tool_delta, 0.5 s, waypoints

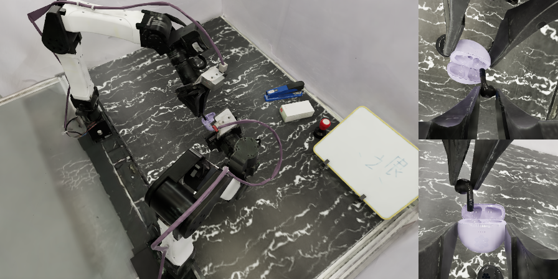R 12 664 483, -53 -4 85, 82 -26 51, 50. L -26 631 503, 45 72 -54, -64 -16 -75, 16. Camera 831, 0 84 54, 100 0 0

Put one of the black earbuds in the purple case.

R500500500500500501457 L500495507500499500484
